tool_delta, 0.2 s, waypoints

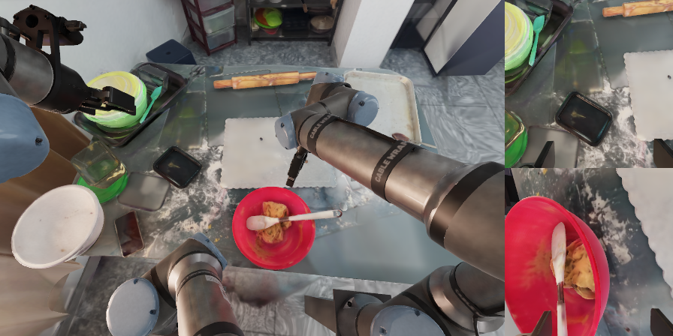R 96 649 299, -27 79 -55, 34 62 71, 88. L -309 342 328, 3 89 46, 100 0 -7, 87. Camera 773, -4 88 47, 100 5 0

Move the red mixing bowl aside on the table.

R500500519500499500500
